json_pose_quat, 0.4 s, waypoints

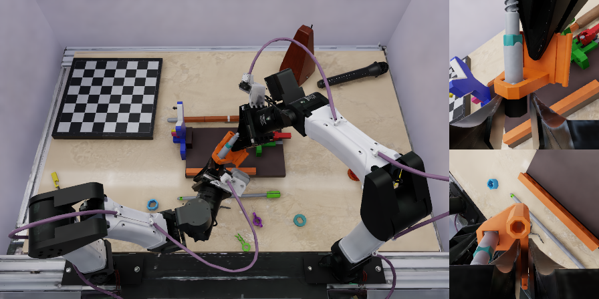R 275 -36 166, 12 75 -65, 45 -63 -64, 7. L 229 14 155, 95 -30 -1, -27 -84 -47, 25. Camera -165 -13 957, 48 1 -88, 0 -100 -1
{"right": {"position": [0.275, -0.036, 0.166], "rotation": [0.389, -0.890, -0.188, -0.149], "gripper": 0.007}, "left": {"position": [0.229, 0.014, 0.155], "rotation": [0.068, -0.654, 0.275, -0.702], "gripper": 0.025}}

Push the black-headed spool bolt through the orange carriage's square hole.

{"right": {"position": [0.275, -0.035, 0.163], "rotation": [0.392, -0.889, -0.190, -0.143], "gripper": 0.000}, "left": {"position": [0.229, 0.012, 0.157], "rotation": [0.062, -0.652, 0.275, -0.704], "gripper": 0.013}}
